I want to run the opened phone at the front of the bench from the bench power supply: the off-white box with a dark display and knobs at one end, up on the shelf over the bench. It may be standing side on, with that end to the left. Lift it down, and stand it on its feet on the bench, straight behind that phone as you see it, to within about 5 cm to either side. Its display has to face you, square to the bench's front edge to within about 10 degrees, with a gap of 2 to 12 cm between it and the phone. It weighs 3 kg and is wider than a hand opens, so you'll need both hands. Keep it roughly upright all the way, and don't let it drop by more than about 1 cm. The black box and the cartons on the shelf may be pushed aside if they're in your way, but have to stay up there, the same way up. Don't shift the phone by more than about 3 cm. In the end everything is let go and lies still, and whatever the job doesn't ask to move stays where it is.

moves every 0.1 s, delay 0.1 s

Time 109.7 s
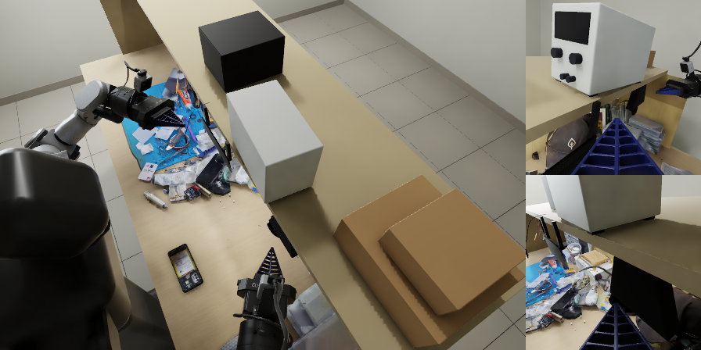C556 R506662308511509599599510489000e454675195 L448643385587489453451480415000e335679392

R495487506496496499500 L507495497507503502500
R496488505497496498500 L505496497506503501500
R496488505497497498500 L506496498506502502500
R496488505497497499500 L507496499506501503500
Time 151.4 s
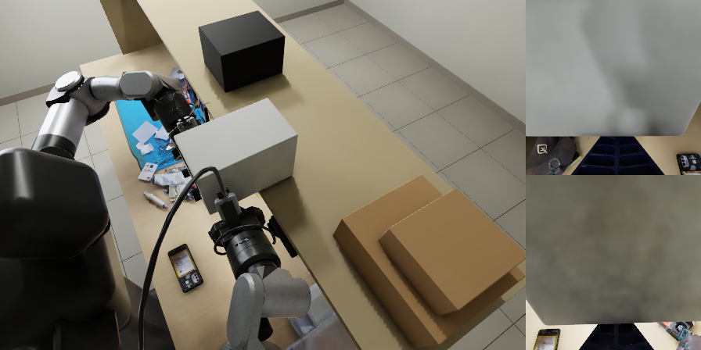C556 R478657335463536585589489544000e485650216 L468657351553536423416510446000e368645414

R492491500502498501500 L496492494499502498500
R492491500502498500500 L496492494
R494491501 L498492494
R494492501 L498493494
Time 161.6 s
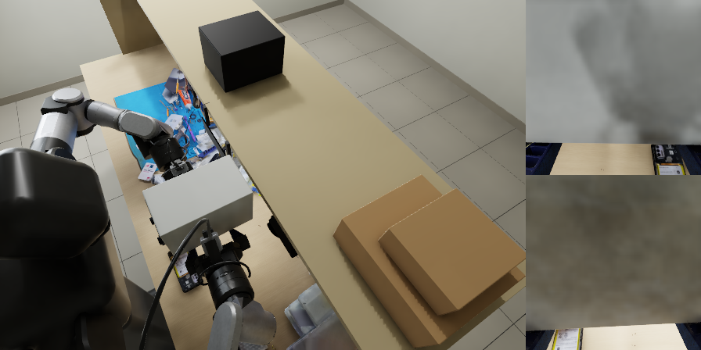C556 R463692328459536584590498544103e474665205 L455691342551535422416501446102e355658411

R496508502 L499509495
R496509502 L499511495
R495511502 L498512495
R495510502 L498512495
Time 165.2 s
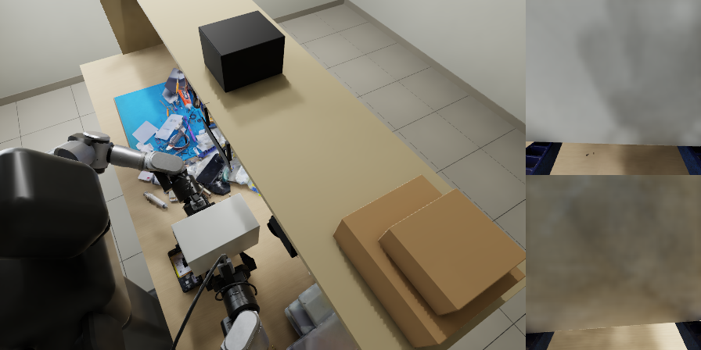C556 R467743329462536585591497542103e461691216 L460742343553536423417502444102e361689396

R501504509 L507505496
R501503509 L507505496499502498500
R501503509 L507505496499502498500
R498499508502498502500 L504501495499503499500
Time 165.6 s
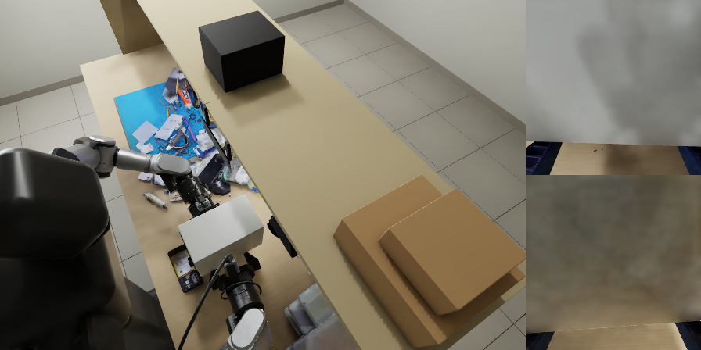C556 R471748331461536585591497542103e462694221 L463747345553536423418501443102e366692394

R500497509 L507499496499503499500
R502499510 L508500496499503498500
R503499511502498501500 L509501497499503498500
R503498511502499501500 L509500497499503498500
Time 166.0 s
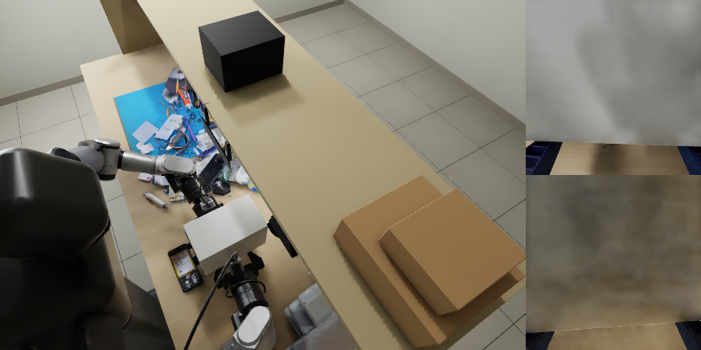C556 R474751332461537585590497542103e463695225 L466750347554536424418501443102e369693393

R502497511503499501500 L509499496499503498500
R501497510503498502500 L508498495499503498500
R501495510503498502500 L507497495499503498500
R500494510502498501500 L507496495499504498500
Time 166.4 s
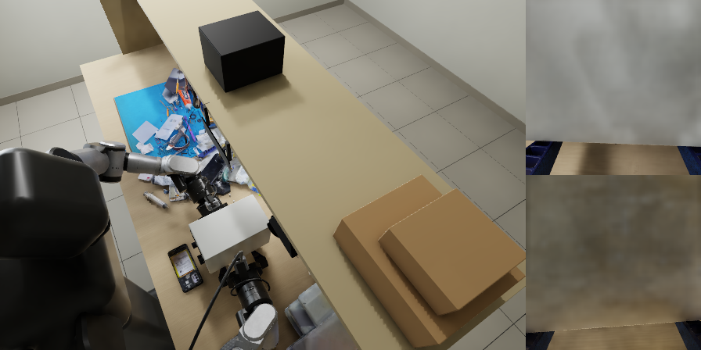C556 R477753334462537585591497542103e464696229 L469753349554536424418502443102e374694391

R499494510502498501500 L506496494498504498500
R499494509503498501500 L505496493498503498500
R497494508503498501500 L504495492499503499500
R497494508503498501500 L503495492499503498500
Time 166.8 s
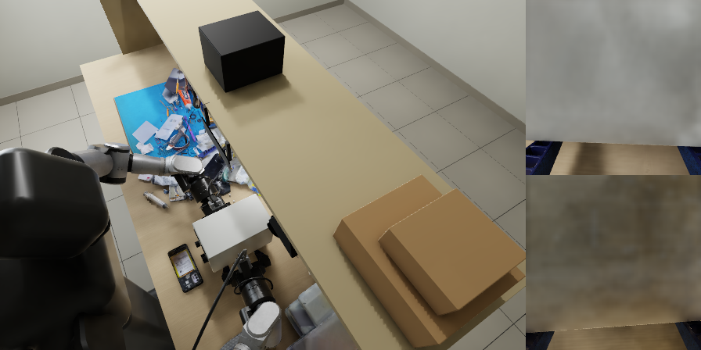C556 R479755336462537585591498542103e465696233 L471754350553536424418501443102e378695390

R496494508503498501500 L502496492499503498500
R494494508503498502500 L501498492498503499500
R495493508503498501500 L502497492498504498500
R495493507503498501500 L502497492498503498500
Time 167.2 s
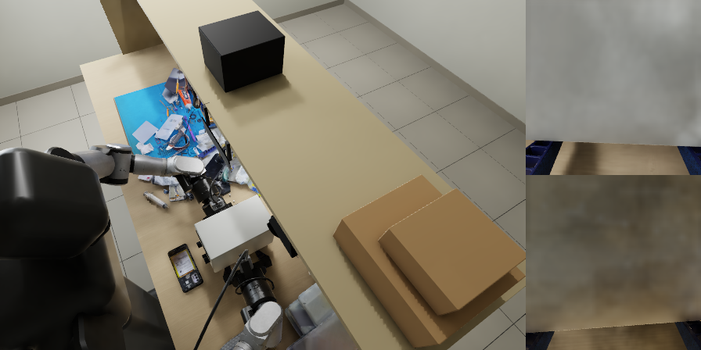C556 R480757336462537585591498542103e465697234 L472756350553537424418501443102e379695390

R495493508503498501500 L501496491499503498500
R495494508503498501500 L501496491499503498500
R495494508503498501500 L502497492499503498500
R495494508503498501500 L502497491498503498500
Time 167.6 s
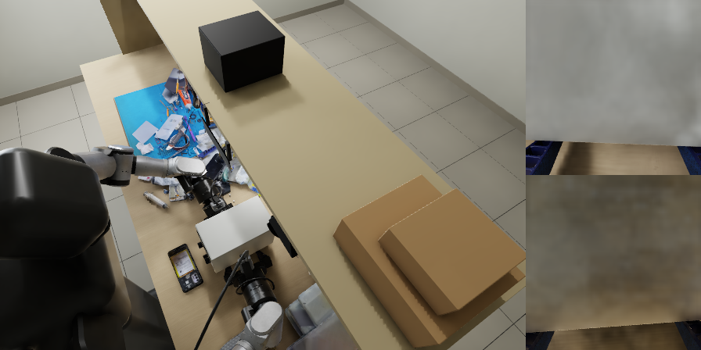C556 R480759336462537585591498542103e465697236 L473758351553537424418502443102e381696389

R495493508503498501500 L502496491498503498500
R495492508503498502500 L502495491498503498500
R495490508503498501500 L502493491498503498500
R495489508503498501500 L501491491498504498500
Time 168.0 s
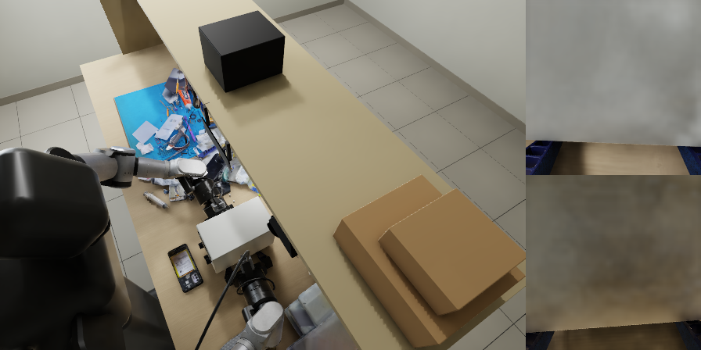C556 R481761336462537585591498542103e465697238 L473760351553537424418501443102e382696388

R494489507504498501500 L501490491499504498500
R494489507503497501500 L501490490499503498500
R493489507503497501500 L500491490498503498500
R492489507503497501500 L499493491498504498500
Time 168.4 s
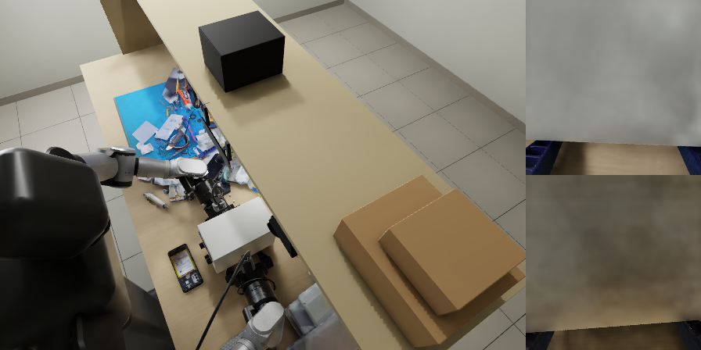C556 R481761336462537585591498542103e465697238 L474759351553537424418501443102e383696388

R492489507503498501500 L499493491498504498500
R493489507503498501500 L500492491499503498500
R493492506503498501500 L500493491499503498500
R493492506503498501500 L500493491499503498500
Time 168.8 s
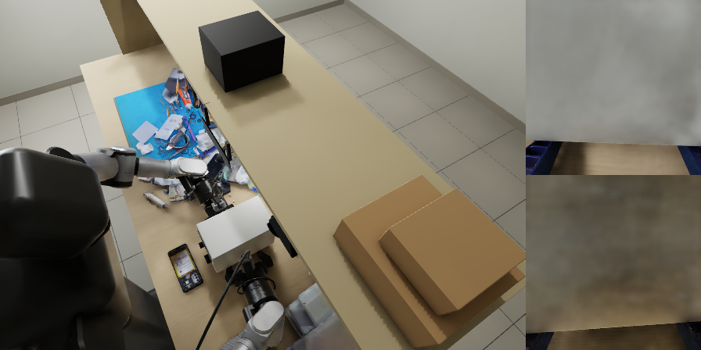C556 R481760337462537585591497542103e466697238 L473759351553536423417502444102e383696388

R493492506502498501500 L500494491498503498500
R494492506502498501500 L500494491498502499500
R494492506502498501500 L500494491498502499500
R494493505502498501500 L500493491499503498500
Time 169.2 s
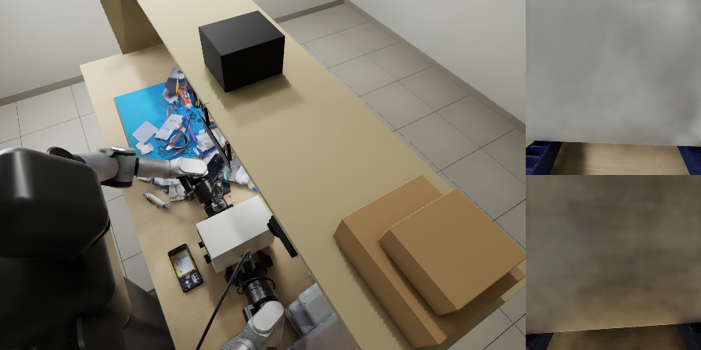C556 R481760337462537585591498542103e466697238 L473759351553536423417502444102e383696388

R494493505502498501500 L500493492499503498500
R494493506502498501500 L500494492499503498500
R494493506502498501500 L500494492499503499500
R494493506502498501500 L500494492499503499500
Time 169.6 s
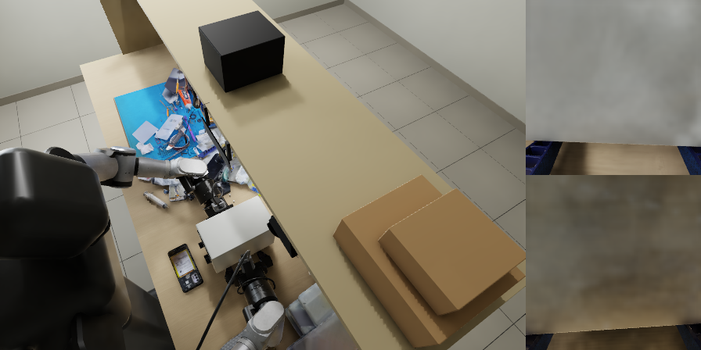C556 R481760337461536585591498542103e466697238 L473759351553536423417502444102e383696388

R495493506503499501500 L500494492498502499500
R494492506503498501500 L500494492498502498500
R494492506 L500494492499502498500
R494493505 L500494492499503499500
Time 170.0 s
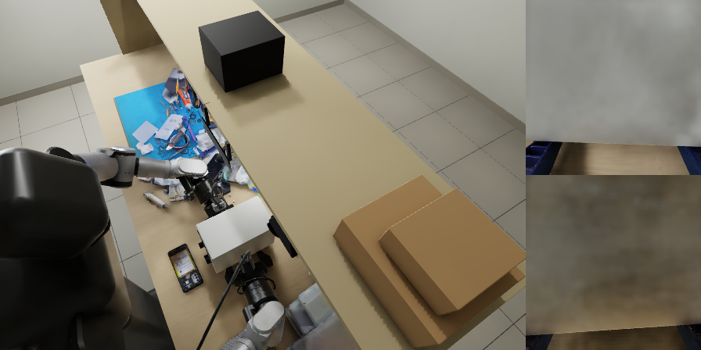C556 R481760337461536585591498542103e466697238 L473759351553536423417502444102e383696388

R495493506 L500494493498503499500
R495492506 L500494493498503498500
R495492506 L500495493
R495492505 L500494492
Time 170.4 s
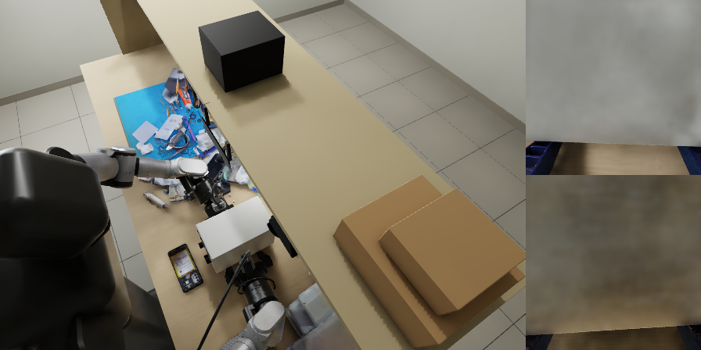C556 R481760337461536585590498543103e466697239 L473759351553536423417502444102e383696388

R495492505 L500494492
R495492505 L500493492
R496495503500499500500 L499496494500502500500
R497497501499499500500 L498499496500502501500
R497499499499498500500 L496501498501503502500
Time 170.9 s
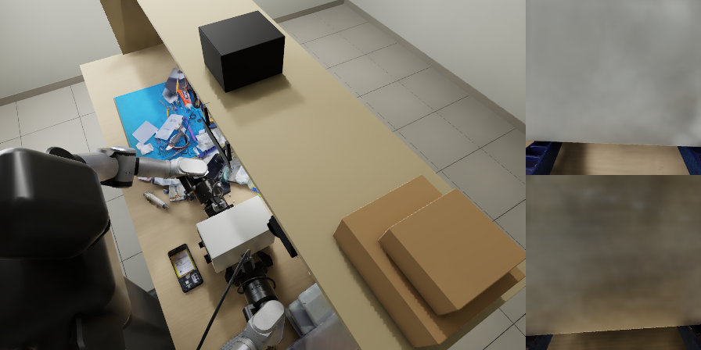C556 R481760337461537584591498542103e466697238 L473759351553537423417501444102e383696388

R498501498498498501500 L496502499501503502500
R501502496497498500500 L497501502502502502500
R502502495497499499500 L496500504502501502500
R501501494497499498500 L496499504503501501500
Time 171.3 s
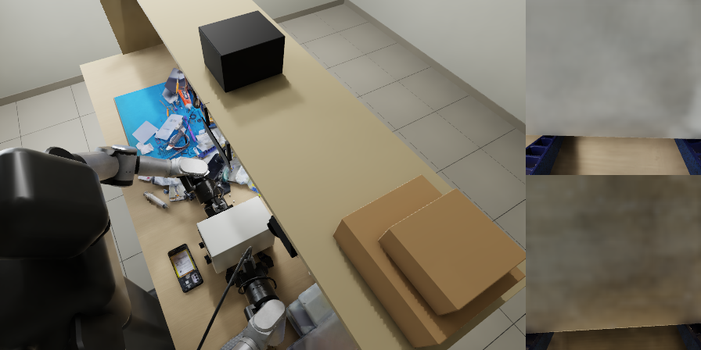C556 R482761336461540583590500543103e467696238 L472761352550541424417499445102e383695389

R500500494497499498500 L496498503503501501500
R498501494497499498500 L496499503502501502500
R498502493496499498500 L495500504503500502500
R498502493496499499500 L495501505503500502500
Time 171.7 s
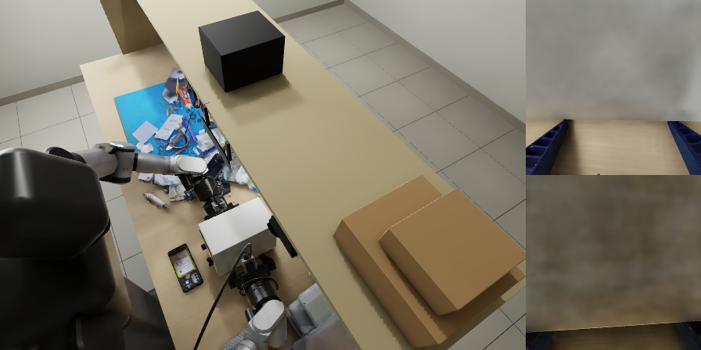C556 R484762333463545581591500542103e468695235 L471761354549545426417500444102e382694391

R498502493497500499500 L494502505503500502500
R498501496 L494503504
R498501495498499499500 L494503503502500502500
R499502494497500499500 L493504504502500502500
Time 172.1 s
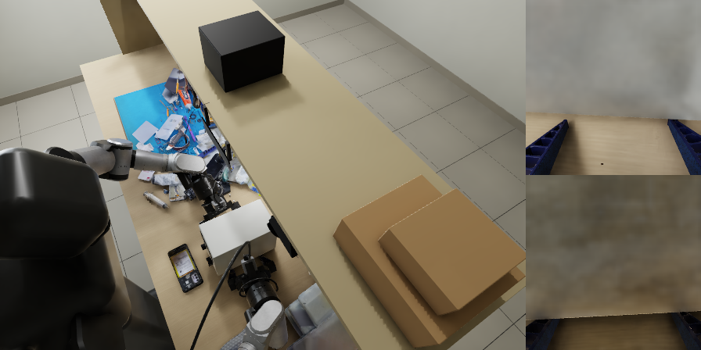C556 R484762331464549580591500541103e468694233 L470761356550549428418500443102e380692393

R499502494 L493504504502500502500
R498502494498500499500 L493503503
R498503493 L493503503502500502500
R498503493498500499500 L492503503502500502500
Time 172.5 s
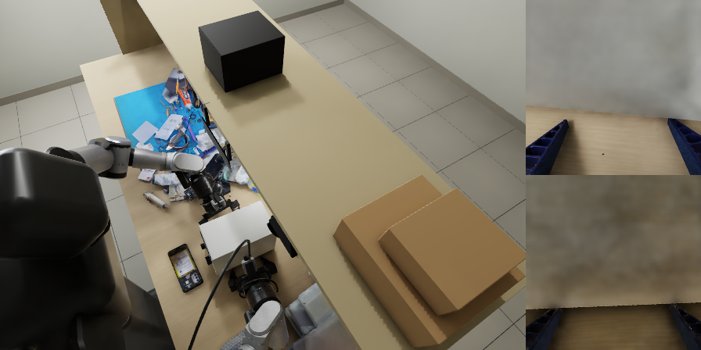C556 R485762330466551579592499540103e469693231 L469762358550551430418500442102e378691394

R498503494 L493503502
R497503494 L493503502501500502500
R497503493498500500500 L493503503501499502500
R498503492497501500500 L492503503502499502500
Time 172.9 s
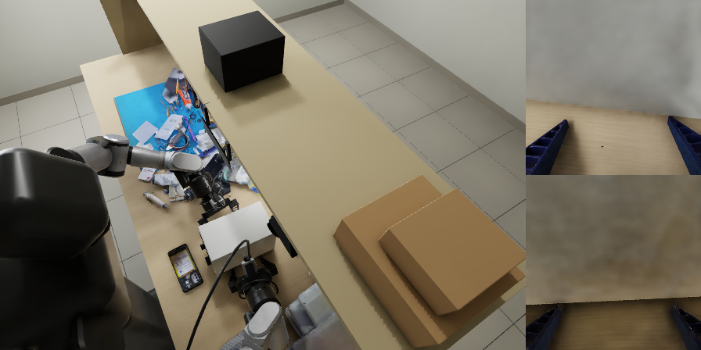C556 R486762328468553579592499539103e469692229 L468762359550553432419500441102e377690395

R497502494 L493503502
R496502494 L493503502
R497503493498501500500 L492503503501500502500
R498503492 L492503505502499502500
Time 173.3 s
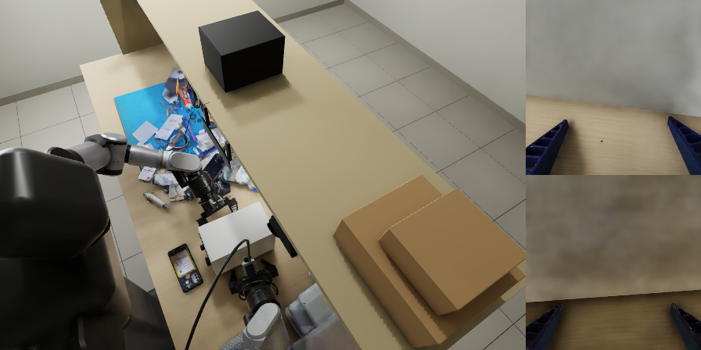C556 R487761327469554578593499537103e469691228 L467761360551554433420500440102e375690396

R497506492 L492505505
R496507492 L492507503
R497507492 L493507503
R497508492 L493507503
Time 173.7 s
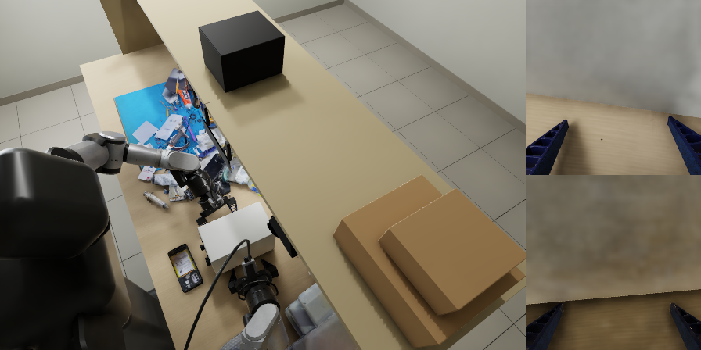C556 R487761327470554579593499536103e469691226 L467760360551554434421500439102e374689397

R497508492 L493507503
R497508492 L493507503
R498506494 L496505503
R498504497 L497503502
R499502498 L498502501
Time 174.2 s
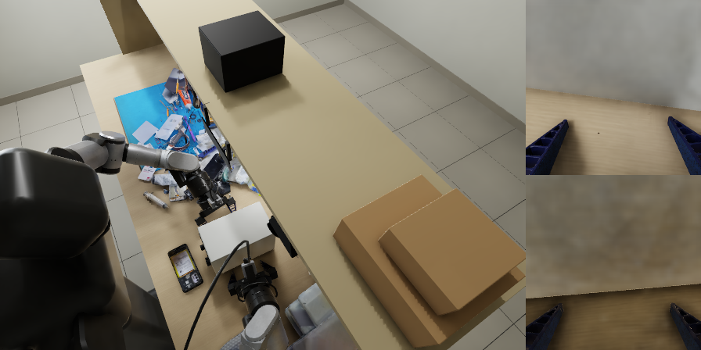C556 R486762326470555578593500536103e468691226 L466762361551556434421500439102e373689397

R500501498 L499501501
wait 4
R499496497500502500500 L496496501500499500500
R498490494 L493491501499497500500
R496486495501503500500 L494486500499496499500
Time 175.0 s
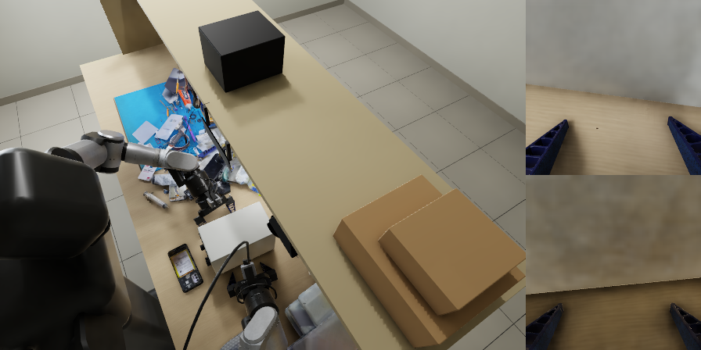C556 R486762324471556578594500535103e468690224 L464761361551556435421500438102e372688398

R498485496501503500500 L496484499499497499500
R496486495501503500500 L495484499499497499500
R498484496502503499500 L495484499498497499500
R496485495502502500500 L495484499498497499500
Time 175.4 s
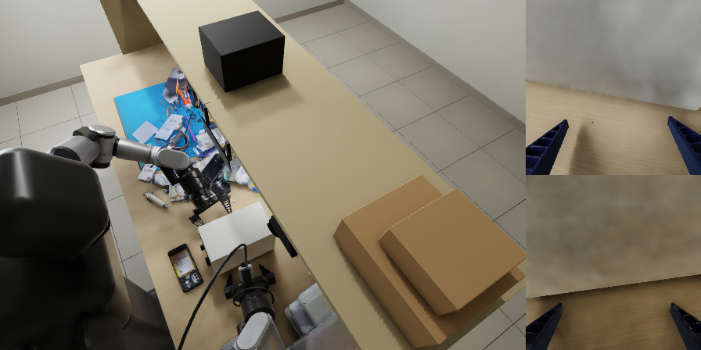C556 R485756321474555579595500531103e467687217 L461756362554556437424500435102e365685400

R498487497501502500500 L497486499499497498500
R498487498501502500500 L497486498499498498500
R497486497502502500500 L497485498498498499500
R496485497502502500500 L497483499498497499500
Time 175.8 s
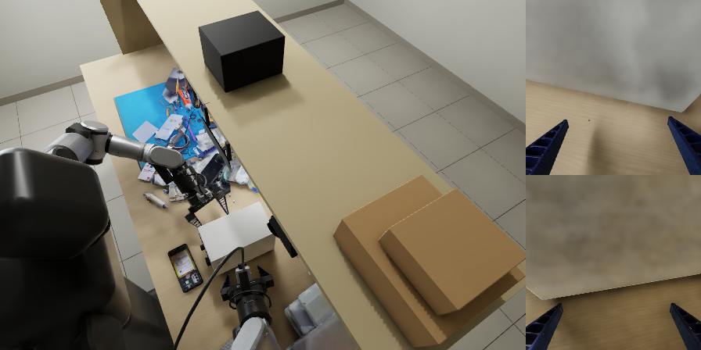C556 R484752319477554581596500528103e466685212 L458752362556555438426500432102e360682401

R496484497502502501500 L496483498498497498500
R496484497502502500500 L496483497498498498500
R497484497502502500500 L496483497
R496484497502502500500 L497483498499498498500
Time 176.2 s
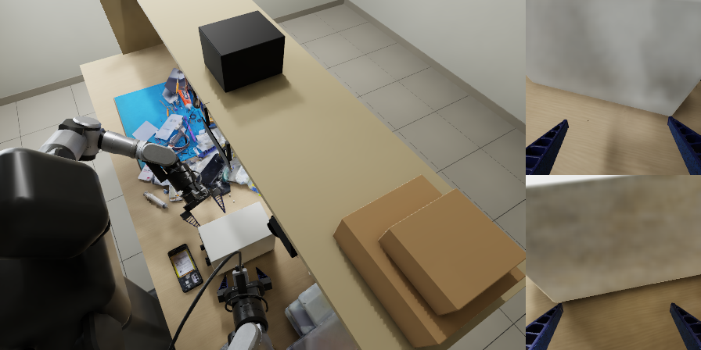C556 R482746317479553582597500525103e464681207 L456746362559553439428500430102e356678403

R497486498 L497485498498498498500
R497492500 L499491498
R500496502 L502495499
R500498502 L502496499
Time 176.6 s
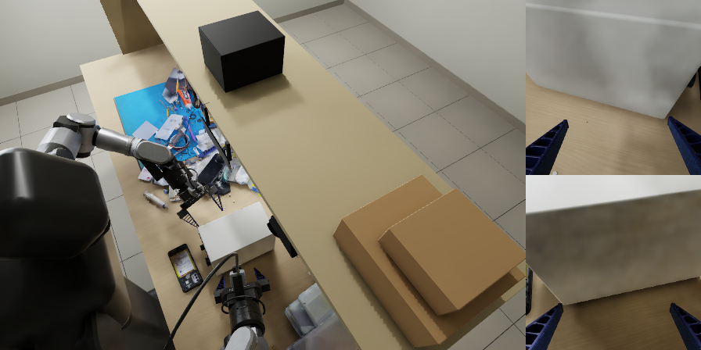C556 R481743315480552583597500524103e463679204 L454743362560552440429500429102e353676403

R500498502 L502496499
R501498502 L502497499
R501498502 L502497499
R500498502 L502498499
R500498501 L501498499
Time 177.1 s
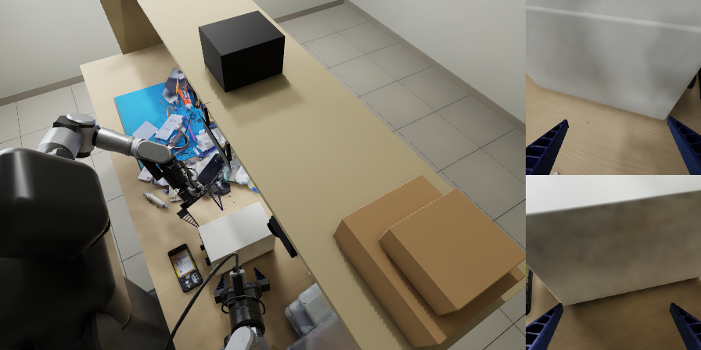C556 R481743316480552583597500524103e463679204 L455742362561552440430500429102e353676403

L501499499
hold
hold
hold
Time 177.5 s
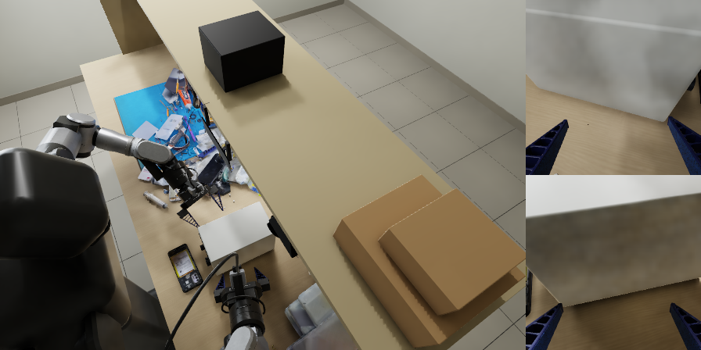C556 R481742316480552583597500523103e463679204 L455742362561551439430500429102e353676403

hold
hold
hold
hold
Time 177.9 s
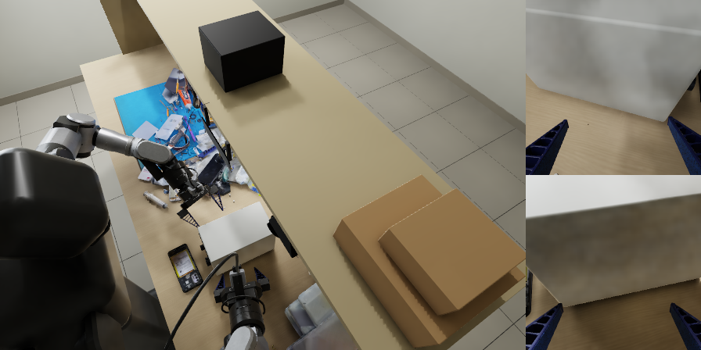C556 R481742316480551583597500523103e463679204 L455742362561551439430500429102e353676403

hold
hold
hold
hold
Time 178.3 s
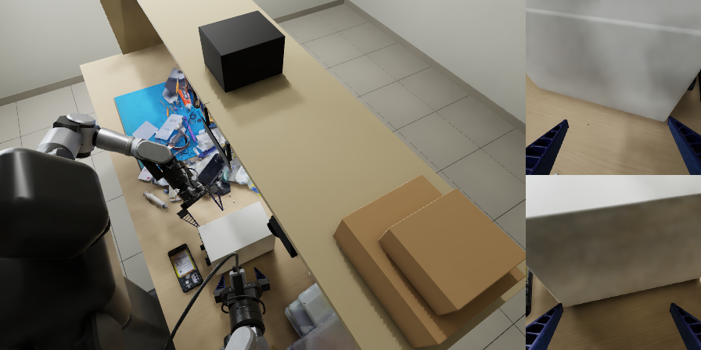C556 R481742316480551583597500524103e463679204 L455742362561551439430500429102e353676403

hold
hold
hold
hold
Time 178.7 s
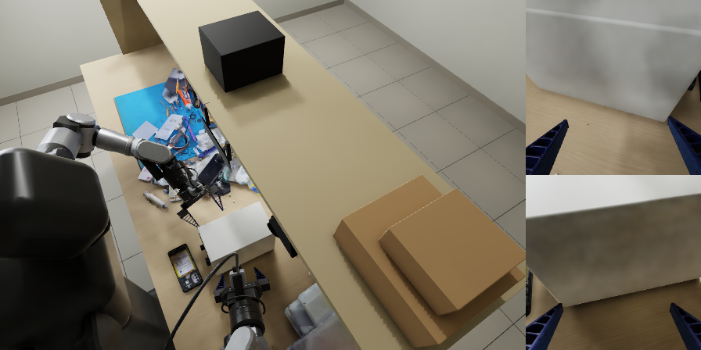C556 R481742316480551583597500524103e463679204 L455742362561551439430500429102e353676403

done
